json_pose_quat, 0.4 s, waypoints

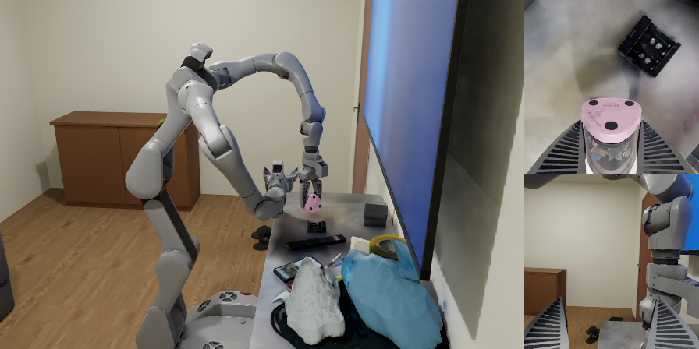R 340 -41 250, 0 100 0, 100 0 3, 119. L 465 69 63, 2 -2 -100, -78 -63 -1, 75. Base. Camera 453 -1831 887, -10 93 -34, 99 11 0
{"right": {"position": [0.340, -0.041, 0.250], "rotation": [0.494, -0.491, -0.507, -0.508], "gripper": 0.119}, "left": {"position": [0.465, 0.069, 0.063], "rotation": [0.003, 0.902, -0.432, 0.014], "gripper": 0.075}, "base": [0.000, 0.000, 0.000]}

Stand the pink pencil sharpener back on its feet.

{"right": {"rotation": [0.493, -0.491, -0.507, -0.508], "gripper": 0.120}, "left": {"position": [0.457, 0.063, 0.054], "rotation": [-0.027, 0.894, -0.444, -0.047], "gripper": 0.069}, "base": [0.000, 0.000, -0.001]}
